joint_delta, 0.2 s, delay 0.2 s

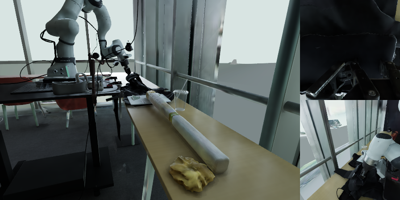R joints 51 35 -22 -138 -12 189 41, 486 250 149, 33 3 -94, -9 100 0, 37. Camera 258 -1316 372, 25 93 -28, 96 -26 0

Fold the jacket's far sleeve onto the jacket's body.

R514528491498505530504463
